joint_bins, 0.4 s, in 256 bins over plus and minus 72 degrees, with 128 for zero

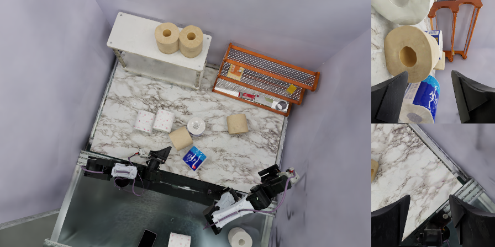R joints -45 58 84 -72 -1 0, 161 -456 300, 50 -48 -72, -69 -72 0, 67. L joints -86 72 10 26 -75 -118, 175 79 107, 98 -14 -15, 13 -13 98, 73. Camera 98 -43 1522, 17 4 -98, 25 -97 0

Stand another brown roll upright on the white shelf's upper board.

128 128 128 128 128 128 192 128 128 128 129 128 129 210
